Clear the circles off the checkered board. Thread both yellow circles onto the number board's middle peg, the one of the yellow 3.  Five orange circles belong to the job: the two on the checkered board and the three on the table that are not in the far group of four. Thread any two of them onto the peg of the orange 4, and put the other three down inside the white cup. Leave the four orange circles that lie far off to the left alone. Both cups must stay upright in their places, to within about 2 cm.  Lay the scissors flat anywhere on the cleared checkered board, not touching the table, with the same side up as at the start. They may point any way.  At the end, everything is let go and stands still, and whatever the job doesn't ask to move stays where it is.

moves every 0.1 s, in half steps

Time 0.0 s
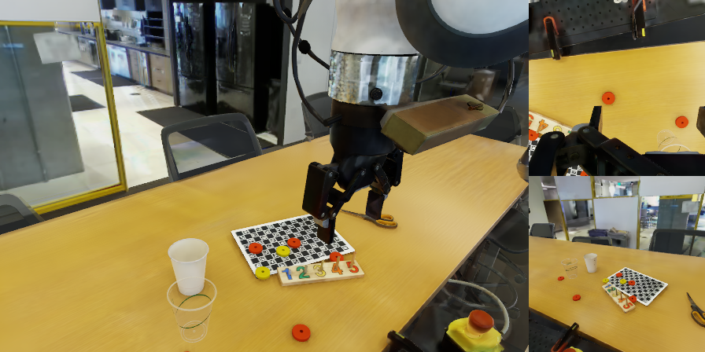C525 R531565343504600500419503442088e631485281

R497514520500504500464
R494528541501510502464
R493544567501516502467
R492554586503520501477
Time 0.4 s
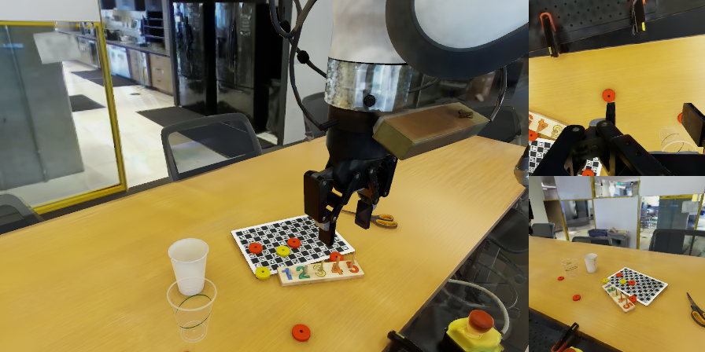C525 R530568347502600499417502445060e629483282

R493558595502522499487
R491560595502522499500
R491560595502522499500
R491558595504522499500
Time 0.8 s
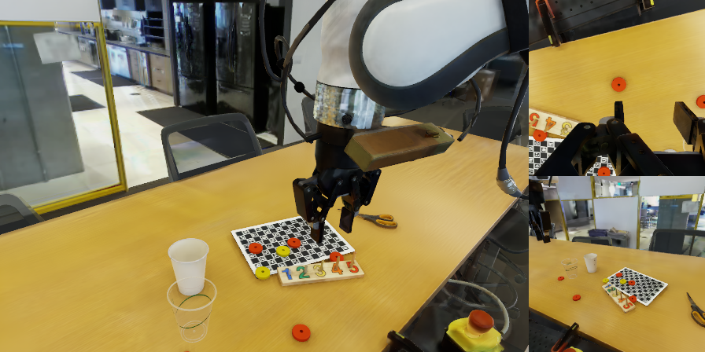C525 R529577359501600500412501453052e619478286

R491558595504522499500
R491556595504522499500
R489554596502522499500
R487554597502522499500
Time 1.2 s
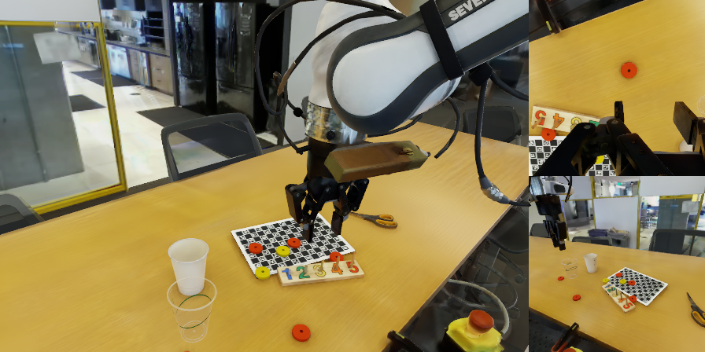C525 R528584369501600501408501461052e610473293

R486554599502522499500
R486554599502520499500
R484556600502520499500
R485556602502522499500
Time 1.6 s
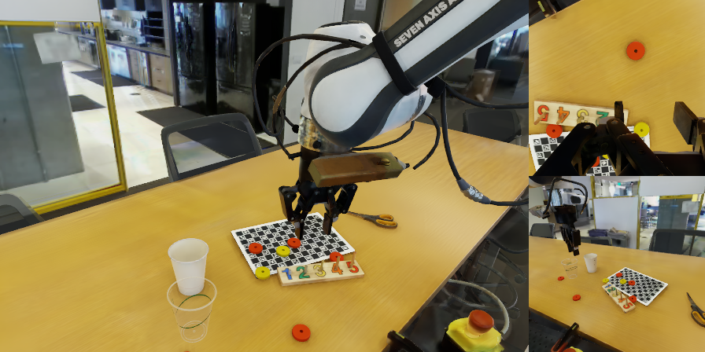C525 R527593383500600502404500471052e599470305

R485558602502522499500
R487558601502522499500
R485558602502522499500
R486558599502522499500
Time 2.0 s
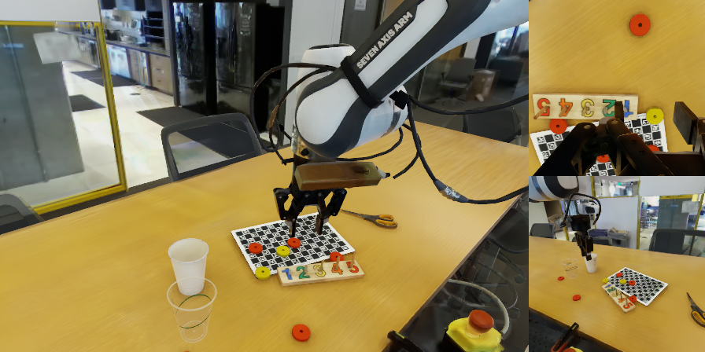C525 R526601395499600502402500481052e590469318

R484558600502520499500
R485560602502520499500
R485560602503520501500
R485560602504522500500
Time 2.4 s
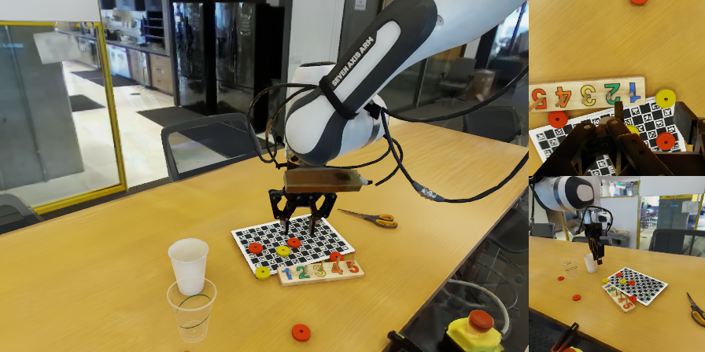C525 R524609407499600502400499491052e583472331

R487560601504522500500
R487560601504522500500
R487560601503522501500
R485560602503520501500
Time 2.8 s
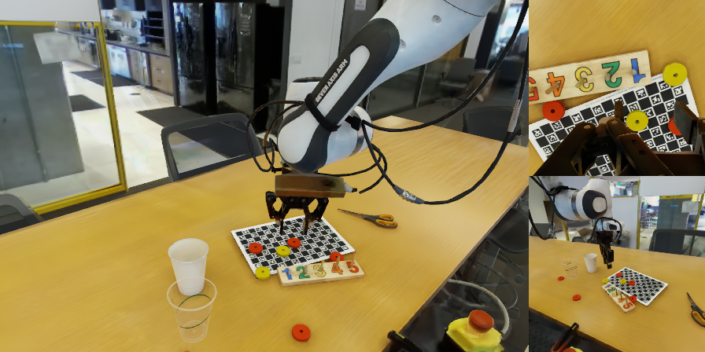C525 R523617419499600503400499501052e577477343

R487558601503520501500
R489542577504514500500
R490540570504514500500
R492534563504512500500
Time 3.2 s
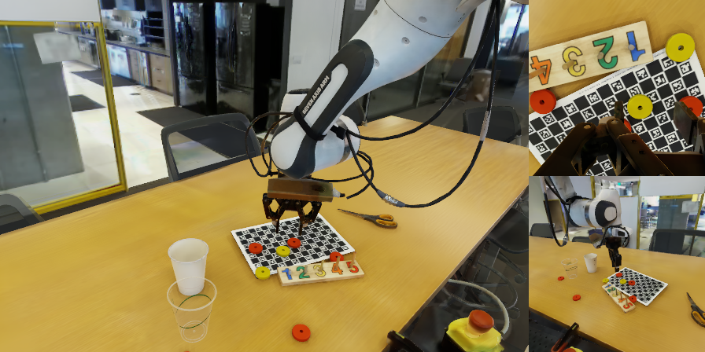C525 R522623428499600504400498507052e573482352

R493530560504512500500
R495526553504510500500
R495526544503508501500
R496524536503506501500
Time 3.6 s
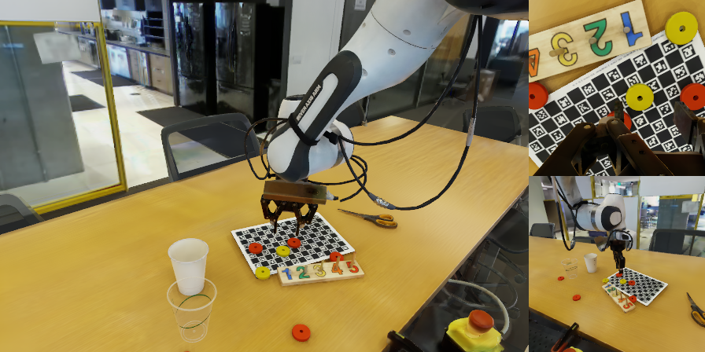C525 R521628434499600504401498512052e571486357

R497522531503506501500
R497520527
R499520526
R498518524
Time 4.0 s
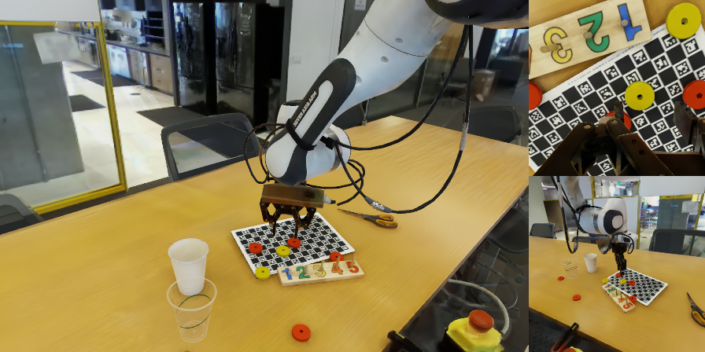C525 R520631436498600504401498513052e569488359

R498518524
R500514522
R499508520
R500502517
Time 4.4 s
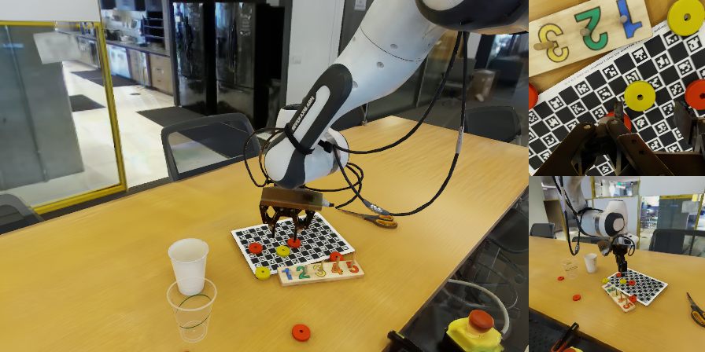C525 R520633437498600504401498513052e568490361

R500500517
R501498515
R501498515
R502500512
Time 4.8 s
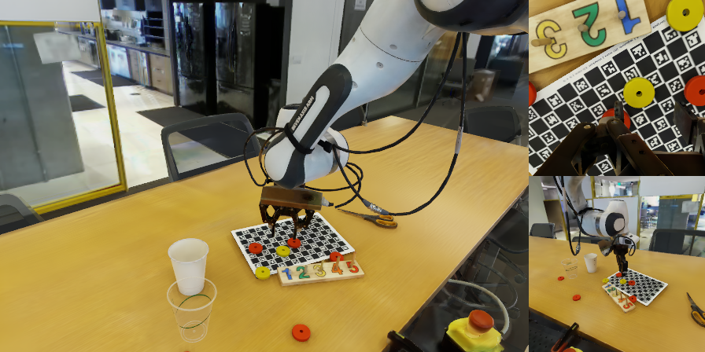C525 R520633438498600505401498514052e568490361

R501500508
hold
hold
hold
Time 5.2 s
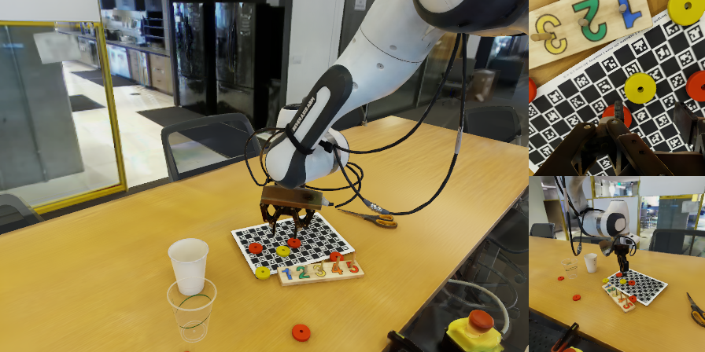C525 R520633439498600506401498514052e568491362

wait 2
R499518496500506500500
R501538497500512500500
R501562497500512500500
R501578497500512500500
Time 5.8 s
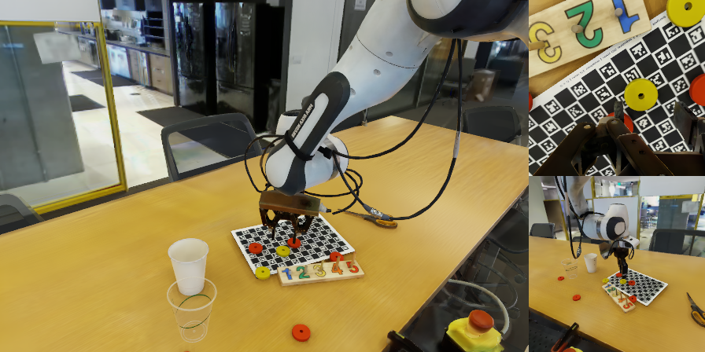C525 R520638439498600505402497519052e567493364

R501568502500508500500
R500552506
R501530508
R501512508
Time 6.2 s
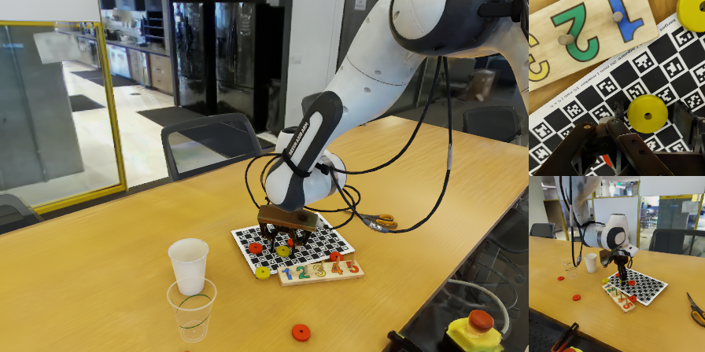C525 R520646438497600505402496522052e565498368

R503502507
R504498505
R503498503
R505500502
R505500502
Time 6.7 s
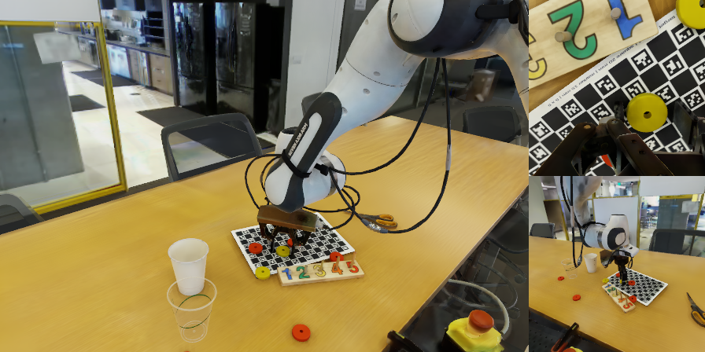C525 R520647439497600505402496522052e565498368

R503500501
R500500500501500497460
R499500498500500500460
R499500498500500500460
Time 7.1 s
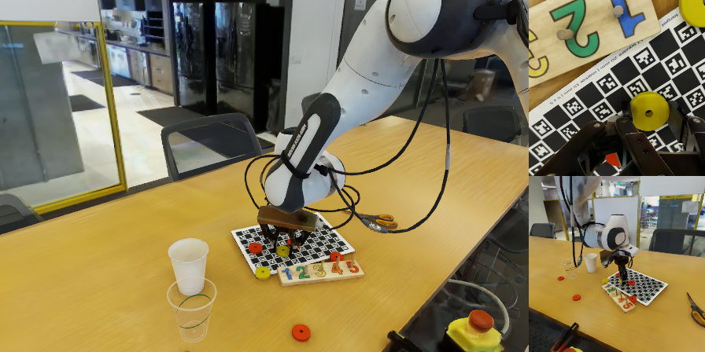C525 R520647439498600506402497522038e564498368

R500500500500500500461
R500500500500500500463
R500500500500500500463
R502476495498504501463
R503452492499506503490
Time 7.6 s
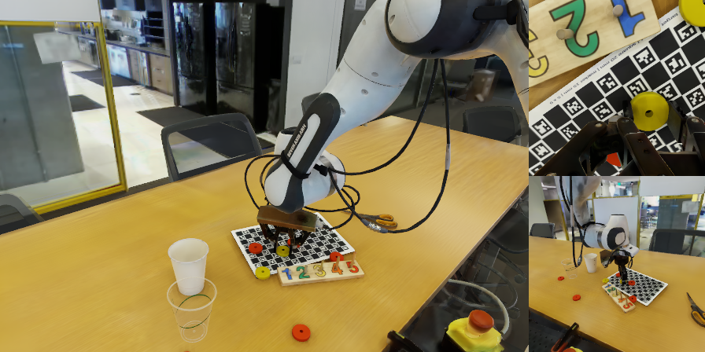C525 R520646439498600506403497522037e564497367

R516428481499516503490
R532410466498524505490
R554410445495528504490
R571416428495530504490
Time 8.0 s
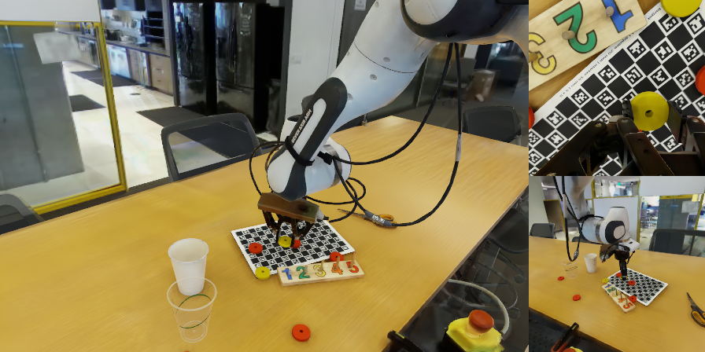C525 R522638439496600508406493533037e567492363

R583430415495532504490
R590442410495534504490
R586450412496532506490
R564462433498522505490
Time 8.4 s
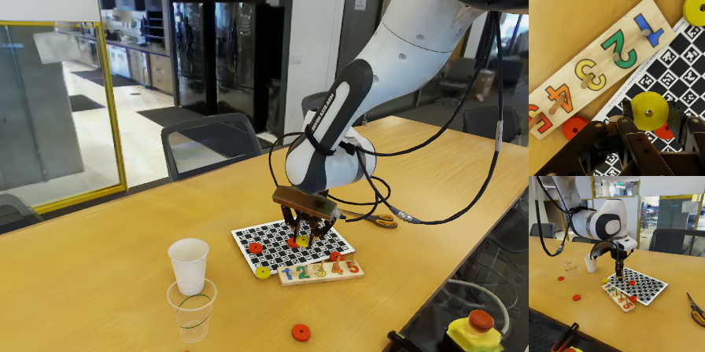C525 R533632430495600506412493548037e573484355

R556472440500520504490
R550482447500520504490
R550488451500518504490
R544490458500514504490
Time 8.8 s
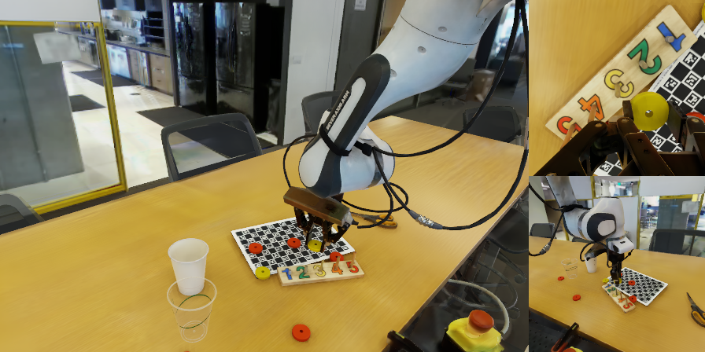C525 R539631424494600506417492556037e576481351

R533496468500510504490
R523500476501508504490
R516504481501506504490
R513508482
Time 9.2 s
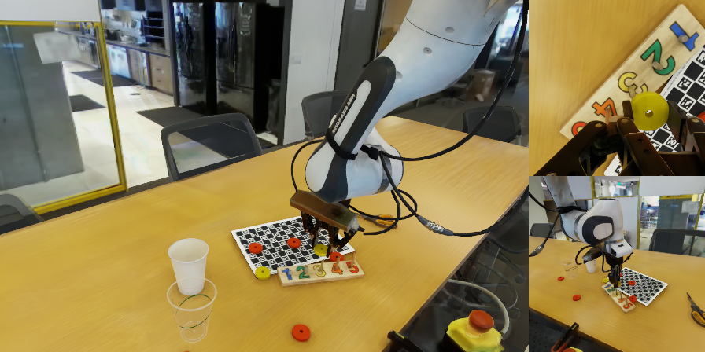C525 R542632422494600507420491559037e577480350

R511510485
R510514488499504503490
R508516488
R507514491
